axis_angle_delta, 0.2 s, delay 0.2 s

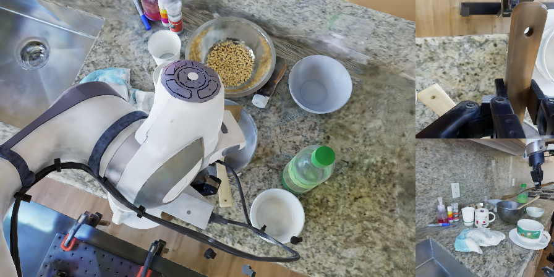R 341 -161 430, -23 1 -97, 4 100 0, 21. Camera 256 -247 1145, 26 10 -96, 36 -93 0

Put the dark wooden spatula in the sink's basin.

position: -1.4 0.4 1.0; rotation: -0.05 -0.96 0.26 5.4; gripper: 0.0
